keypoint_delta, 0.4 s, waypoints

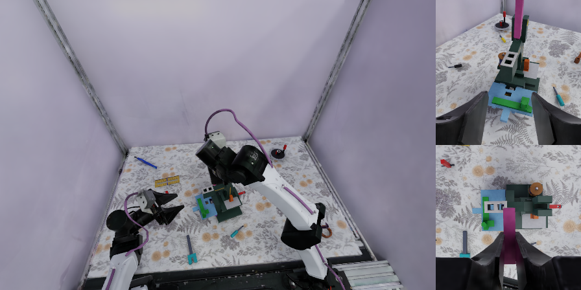R -16 554 391, -26 70 67, 94 2 34, 12. L -162 643 339, 81 -7 58, 58 -1 -81, 51. Camera 879, -1 72 70, 100 2 0

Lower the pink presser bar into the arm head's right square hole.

R497505504514503504492502495 L500500500503500496497500504
